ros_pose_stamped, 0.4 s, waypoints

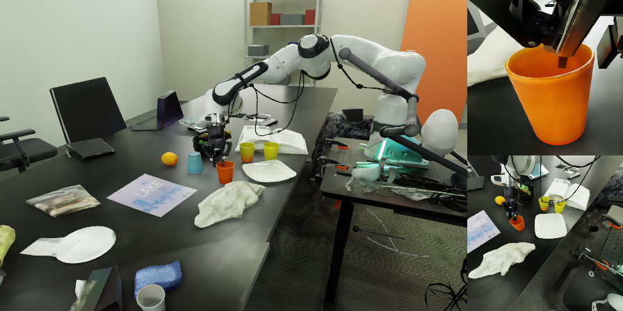R 631 201 84, -33 57 -75, 93 34 -15, 28. Camera 98 1264 614, 37 -85 -38, -92 -39 -1
pose: {position: {x: 0.6310, y: 0.2012, z: 0.0840}, orientation: {x: -0.556, y: -0.752, z: -0.142, w: 0.324}}
gripper: {position: 0.0283}

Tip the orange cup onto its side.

pose: {position: {x: 0.6337, y: 0.2066, z: 0.0793}, orientation: {x: -0.561, y: -0.751, z: -0.148, w: 0.316}}
gripper: {position: 0.0281}
